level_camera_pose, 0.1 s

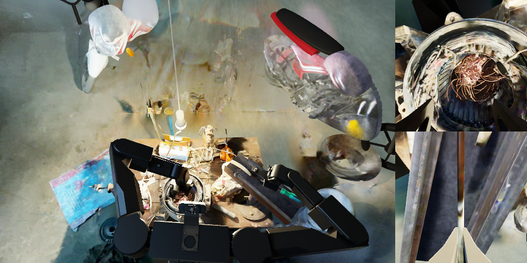R 360 1081 397, 4 99 12, 45 -12 88, 5. L -75 1209 390, 2 95 -32, -91 15 39, 61. Camera 1446, 1 84 54, 100 -1 0
R590770349504599512545488588005 L481802347502595468409515539061

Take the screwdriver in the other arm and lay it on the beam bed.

R591775349502600509550491586000 L480811346498594466411514544062
